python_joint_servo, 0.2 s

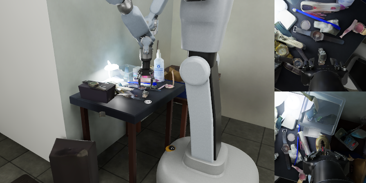R joints 50 63 -137 90 148 -25 9, 444 -292 109, 0 0 -100, 16 -99 0, 12. L joints -28 -84 105 -95 -123 37 -29, 326 -16 51, 0 0 -100, -89 -45 0, 62. Camera -276 1160 592, 45 -80 -40, -87 -49 0
right.servo_j([0.875, 1.107, -2.383, 1.576, 2.582, -0.442, 0.158])
right.gripper.move(0.012)
left.servo_j([-0.493, -1.474, 1.835, -1.664, -2.143, 0.646, -0.507])
left.gripper.move(0.062)

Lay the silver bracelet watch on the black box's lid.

right.gripper.move(0.026)
left.servo_j([-0.445, -1.483, 1.853, -1.616, -2.110, 0.631, -0.482])
